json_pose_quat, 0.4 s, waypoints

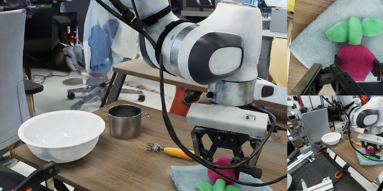R 572 -131 42, 0 0 -100, -26 97 0, 51. Camera -37 -376 459, 75 56 -36, 60 -80 0
{"arm": {"position": [0.572, -0.131, 0.042], "rotation": [0.001, -0.132, 0.991, 0.002], "gripper": 0.051}}

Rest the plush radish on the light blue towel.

{"arm": {"position": [0.572, -0.131, 0.043], "rotation": [-0.003, -0.132, 0.991, 0.000], "gripper": 0.080}}
